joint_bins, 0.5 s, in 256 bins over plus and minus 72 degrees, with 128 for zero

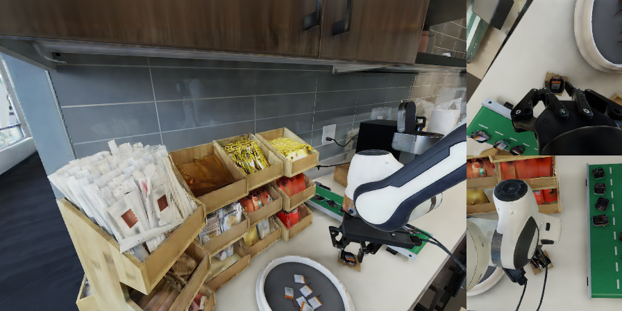R joints -15 -14 10 -162 4 149 40, 367 -44 28, 1 0 -100, 77 64 0, 48. Camera 167 491 528, 81 -49 -32, -53 -85 -4

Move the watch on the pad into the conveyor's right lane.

128 128 128 128 128 128 128 140
